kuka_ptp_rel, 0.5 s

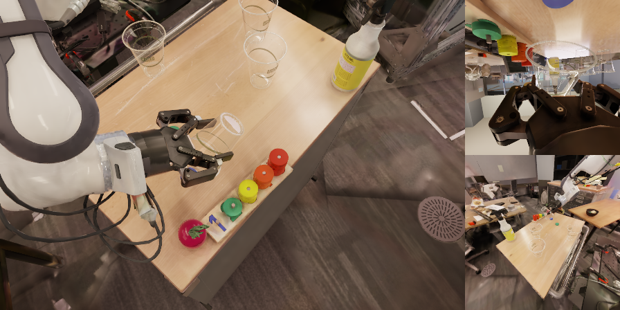R joints -20 45 -6 -91 77 100 -132, 693 -63 101, 36 86 -35, -92 40 5, 71. Camera 897 -267 601, -30 34 -89, 74 67 1

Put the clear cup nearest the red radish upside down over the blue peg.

PTP_REL {A1 0.04, A2 1.00, A3 0.19, A4 0.37, A5 0.11, A6 0.69, A7 -0.79}
